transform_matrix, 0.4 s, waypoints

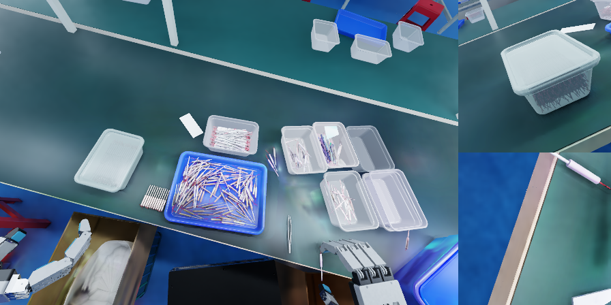R 218 -283 25, 15 5 -99, -84 53 -10, 74, tips -100 -53 143, -122 -144 145, -94 -160 142, -67 -176 139. L 391 472 107, 94 -1 -35, -1 -100 1, 107, tips -104 45 145, -136 173 142, -106 187 141, -75 199 139. Camera 348 62 631, 41 -12 -90, -9 -99 10
right matrix: -0.513 -0.845 0.154 0.218 -0.849 0.525 0.053 -0.283 -0.126 -0.104 -0.987 0.025; gripper: 0.074; thumb: -0.100 -0.053 0.143; index: -0.122 -0.144 0.145; middle: -0.094 -0.160 0.142; ring: -0.067 -0.176 0.139
left matrix: 0.353 -0.012 0.936 0.391 0.004 -1.000 -0.015 0.472 0.936 0.009 -0.353 0.107; gripper: 0.107; thumb: -0.104 0.045 0.145; index: -0.136 0.173 0.142; middle: -0.106 0.187 0.141; ring: -0.075 0.199 0.139

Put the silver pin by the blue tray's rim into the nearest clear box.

right matrix: -0.513 -0.845 0.155 0.218 -0.849 0.525 0.053 -0.283 -0.126 -0.104 -0.987 0.008; gripper: 0.078
left matrix: 0.353 -0.013 0.936 0.391 0.005 -1.000 -0.015 0.472 0.936 0.010 -0.353 0.106; gripper: 0.109; thumb: -0.103 0.046 0.145
